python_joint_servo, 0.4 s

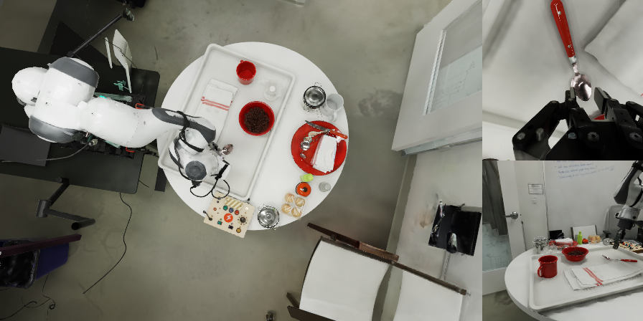R joints -29 26 14 -126 26 151 -63, 553 -92 86, 12 30 -95, -44 87 22, 30. Camera 675 -247 1351, -2 11 -99, 99 15 0
arm.servo_j([-0.498, 0.461, 0.251, -2.196, 0.460, 2.628, -1.100])
arm.gripper.move(0.030)

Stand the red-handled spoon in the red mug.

arm.servo_j([-0.569, 0.376, 0.284, -2.354, 0.450, 2.760, -1.364])
